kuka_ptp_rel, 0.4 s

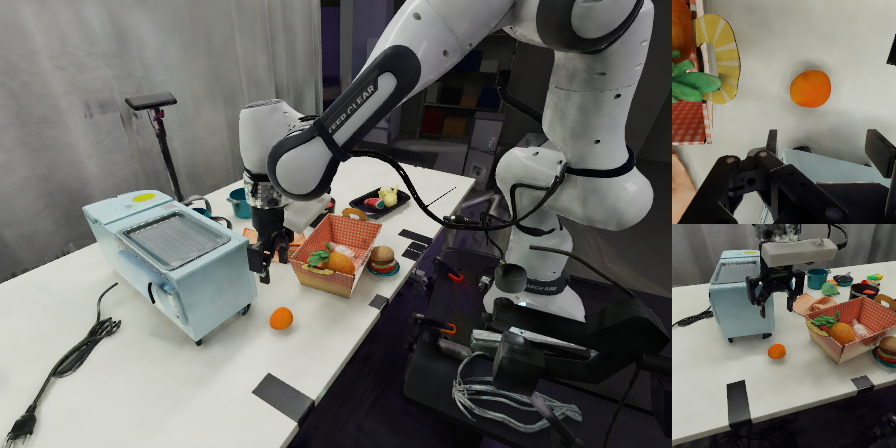R joints 57 13 -32 -124 15 137 12, 506 258 153, 1 6 -100, -7 100 6, 75. Camera 163 689 598, 36 -78 -52, -91 -42 0

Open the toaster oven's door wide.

PTP_REL {A1 -13.72, A2 -1.45, A3 -3.67, A4 2.85, A5 29.53, A6 -7.86, A7 -29.30}
GRIP(46.3)
